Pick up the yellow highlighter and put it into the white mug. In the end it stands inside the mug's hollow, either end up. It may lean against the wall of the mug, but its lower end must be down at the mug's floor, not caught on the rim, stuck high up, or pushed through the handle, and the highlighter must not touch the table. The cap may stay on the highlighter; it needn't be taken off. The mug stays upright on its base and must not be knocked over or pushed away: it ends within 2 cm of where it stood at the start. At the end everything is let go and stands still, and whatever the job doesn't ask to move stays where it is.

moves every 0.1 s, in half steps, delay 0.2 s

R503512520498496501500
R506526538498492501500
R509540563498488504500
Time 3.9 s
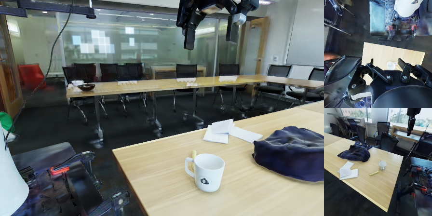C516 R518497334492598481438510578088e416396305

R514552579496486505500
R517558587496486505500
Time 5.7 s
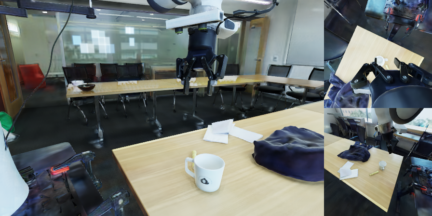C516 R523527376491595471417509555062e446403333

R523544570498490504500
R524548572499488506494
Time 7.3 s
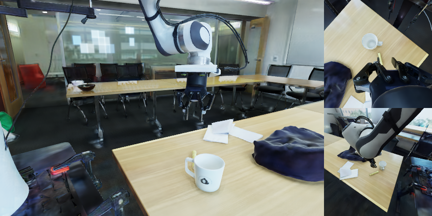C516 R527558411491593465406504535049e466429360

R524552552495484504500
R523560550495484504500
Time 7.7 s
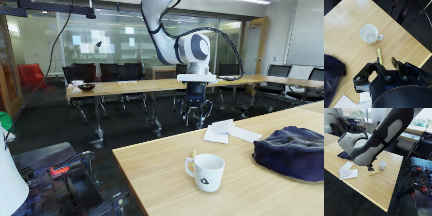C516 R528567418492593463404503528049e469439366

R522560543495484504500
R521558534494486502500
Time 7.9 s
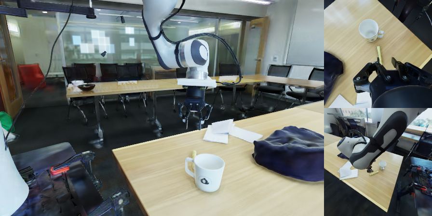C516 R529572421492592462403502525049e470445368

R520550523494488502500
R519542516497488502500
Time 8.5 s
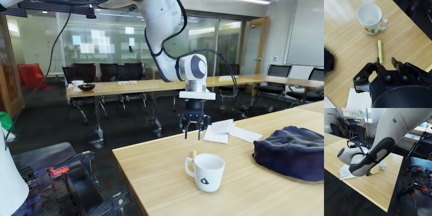C516 R530583424492591460402500519049e472457372

R513516510497492500500
R512516509498492501500
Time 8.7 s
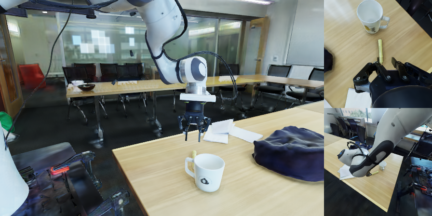C516 R530585424493591459402500518049e472459373

R512516509498492501500
R510510507498494501500
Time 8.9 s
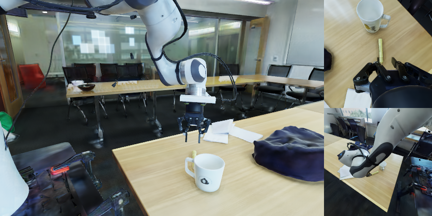C516 R530587425493591459401500517049e472460373

R510506507497494500500
R510500507
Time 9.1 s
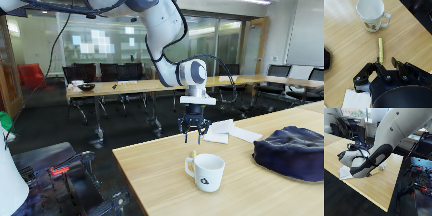C516 R530588425493591459401500516049e472461373

R510498507
R509496506
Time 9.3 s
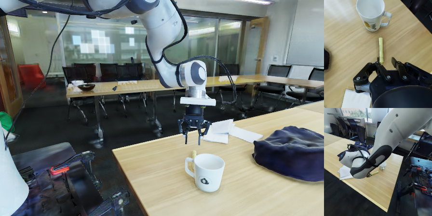C516 R530589425493591459401500516049e472462373

R509496506
R508496504
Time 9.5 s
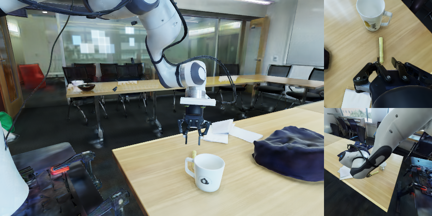C516 R531588425494591459401500515049e472462373

R505498504
hold
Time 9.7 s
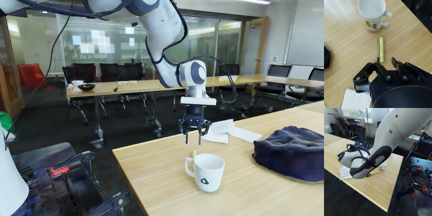C516 R531588425494591458401500514049e472463374

hold
hold
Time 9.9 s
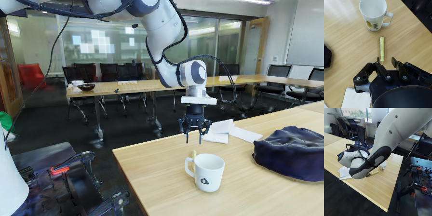C516 R532588426494591458401500514049e472464374

hold
hold
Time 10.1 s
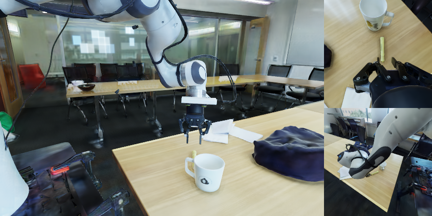C516 R532588426494591458401500514049e472464374

hold
R501518492
R504538485
R504550482
R507556480
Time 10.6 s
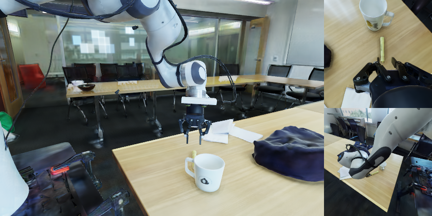C516 R531590425494590457401500513049e473465374

R511554484
R512546486
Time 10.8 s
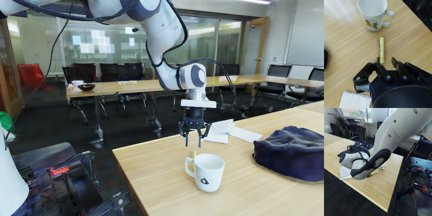C516 R531593423493590456401499513049e473466374

R513534490
R514524495
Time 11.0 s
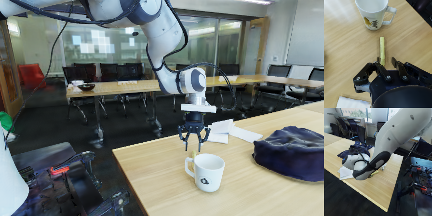C516 R530597422493590456401499513049e473468374

R513516498
R513510500
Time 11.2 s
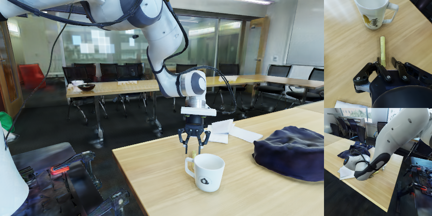C516 R530599421493590456401499514049e474469374

R513506500503498498460
R513506500503498498460
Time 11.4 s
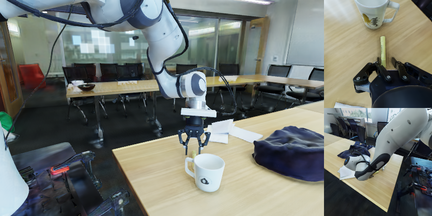C516 R531599421493590457401499513047e474470374

R513506500503500498460
R510506500503500498463
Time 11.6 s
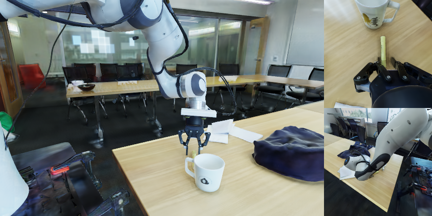C516 R531599421493590457401499513031e474470374

R507504500502500499473
R503502498502500499482
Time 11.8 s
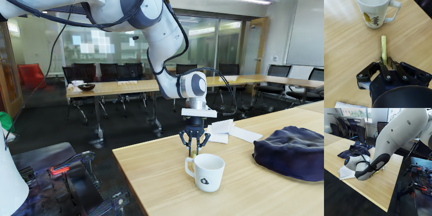C516 R532600421494590457401500513017e474470373

R500502500500500500484
R499502498500500500484
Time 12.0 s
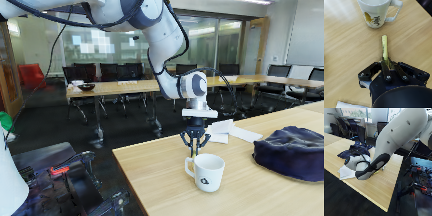C516 R532600421494590458401500513016e474470373

R497502500500500500484
hold
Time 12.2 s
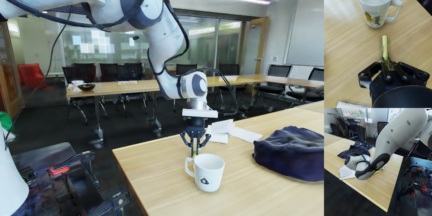C516 R532600421494590458401500513016e474469373

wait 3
R497486500
R497470500
R497426500511494502490
R498382497522490503490
R492340489532486506490
R483358480525490506490
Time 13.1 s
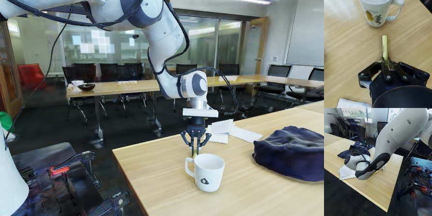C516 R535595424497593464400501509016e474463372

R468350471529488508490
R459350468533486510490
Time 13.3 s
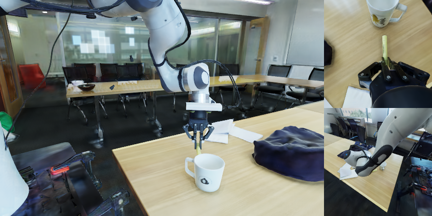C516 R537587424498595469400500506016e475456369

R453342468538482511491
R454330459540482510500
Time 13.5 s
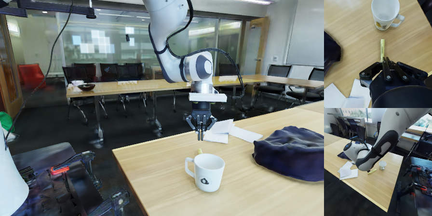C516 R538578424499597476400499503000e474446364

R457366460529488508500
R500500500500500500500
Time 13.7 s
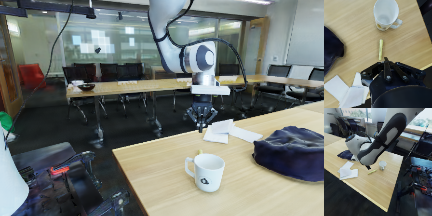C516 R537568423498599487400497498000e474436358

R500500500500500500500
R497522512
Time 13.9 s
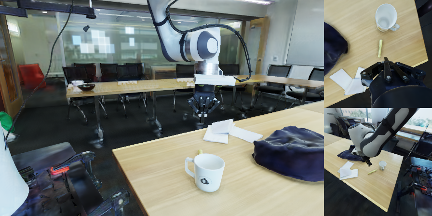C516 R538559420498600491400497496000e473430353

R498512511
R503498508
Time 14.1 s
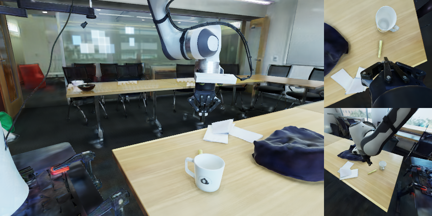C516 R537563421497600491400496496000e473431353

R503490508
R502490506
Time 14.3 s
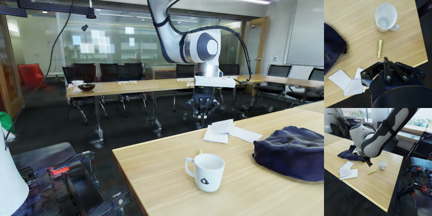C516 R537564421497600491400496496000e473431354

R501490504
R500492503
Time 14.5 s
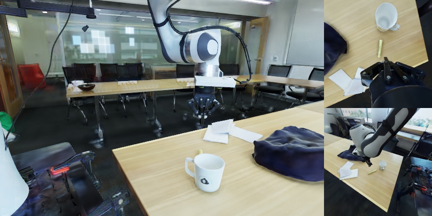C516 R538563421497600491400497496000e473431354

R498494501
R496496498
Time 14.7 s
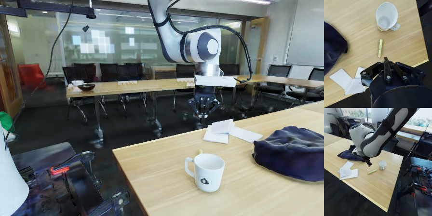C516 R538563422497600492400497496000e473431354

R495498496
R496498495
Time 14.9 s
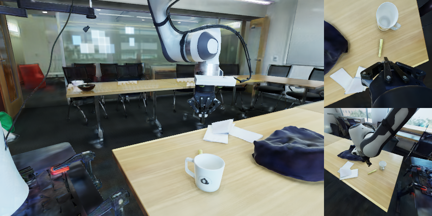C516 R538563422498600492400497496000e473431354

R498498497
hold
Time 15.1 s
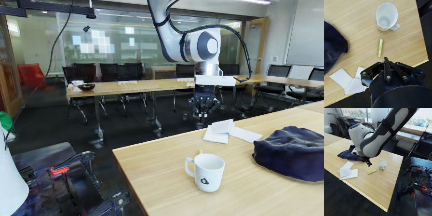C516 R538563422497600491400497496000e473431354

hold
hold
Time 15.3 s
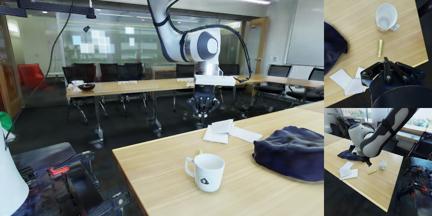C516 R538563422497600491400497496000e473431354

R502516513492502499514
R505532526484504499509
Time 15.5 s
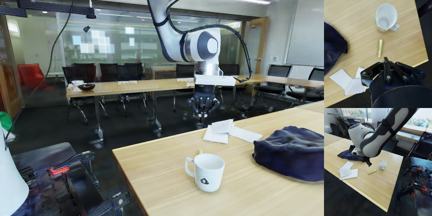C516 R538563422497600490400497496000e473431354

R510560540476506498540
R516584551470508497535
